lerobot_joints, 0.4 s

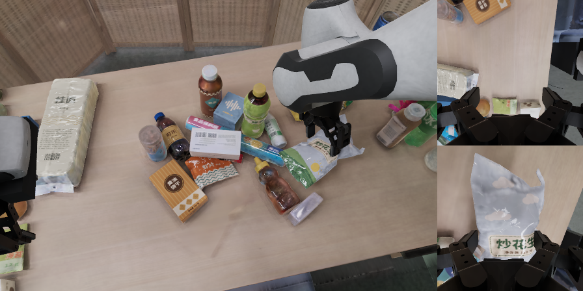R joints -4 11 0 -132 -10 123 30, 426 -312 119, -36 -12 -93, -88 -28 38, 74. L joints 0 -41 -1 -153 1 112 44, 332 252 324, 1 2 -100, -100 -1 -1, 85. Camera 150 -1 770, 44 -9 -89, -21 -98 0
{"right_j1.pos": -3.8, "right_j2.pos": 11.1, "right_j3.pos": -0.3, "right_j4.pos": -132.4, "right_j5.pos": -10.0, "right_j6.pos": 122.5, "right_j7.pos": 30.1, "right_grip.pos": 87, "left_j1.pos": 0.3, "left_j2.pos": -40.8, "left_j3.pos": -0.5, "left_j4.pos": -153.0, "left_j5.pos": 0.8, "left_j6.pos": 112.5, "left_j7.pos": 43.9, "left_grip.pos": 100}

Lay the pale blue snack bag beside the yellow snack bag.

{"right_j1.pos": -7.1, "right_j2.pos": 17.9, "right_j3.pos": -3.0, "right_j4.pos": -124.7, "right_j5.pos": -10.2, "right_j6.pos": 121.6, "right_j7.pos": 27.0, "right_grip.pos": 87, "left_j1.pos": 0.3, "left_j2.pos": -40.8, "left_j3.pos": -0.5, "left_j4.pos": -153.0, "left_j5.pos": 0.8, "left_j6.pos": 112.5, "left_j7.pos": 43.9, "left_grip.pos": 100}
